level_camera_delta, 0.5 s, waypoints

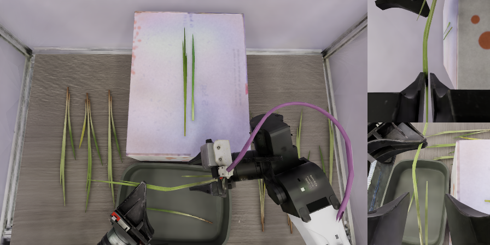R 31 549 -2, -94 32 -12, -8 13 99, 52. L -81 567 -34, 69 -5 73, -2 100 8, 6. Camera 851, 2 98 21, 100 -2 0

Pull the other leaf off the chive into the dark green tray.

R500503501499500499501 L500501500500500500496
